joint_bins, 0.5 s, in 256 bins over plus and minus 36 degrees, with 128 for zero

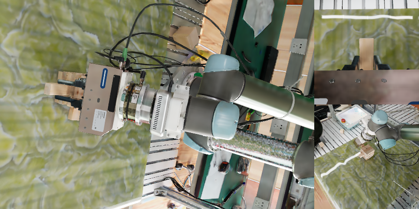R joints -11 -84 117 -153 -85 -8, 624 22 70, 47 0 -88, -1 -100 0, 24. Camera 1088 -54 665, -81 10 -58, -59 -18 79

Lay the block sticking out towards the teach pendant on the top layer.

129 129 109 160 126 128 49
